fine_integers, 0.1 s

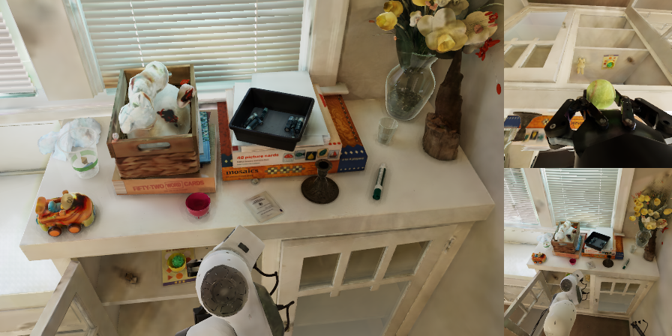R 592 -117 366, 63 -13 -76, 18 98 -2, 62. Camera 84 -11 1170, 67 -23 -71, -33 -94 0
59232,-11661,36639,2122,24334,-1037,6239

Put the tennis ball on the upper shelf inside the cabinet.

58894,-9666,32620,1936,24240,-768,2263
